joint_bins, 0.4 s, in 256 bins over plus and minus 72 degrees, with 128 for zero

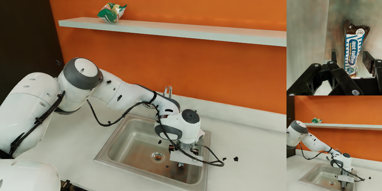R joints 21 75 -54 -100 95 128 -91, 576 -302 17, 22 3 -98, -14 99 0, 50. Camera -86 -334 786, 80 29 -53, 34 -94 0

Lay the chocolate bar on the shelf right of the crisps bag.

128 128 128 128 128 128 128 29
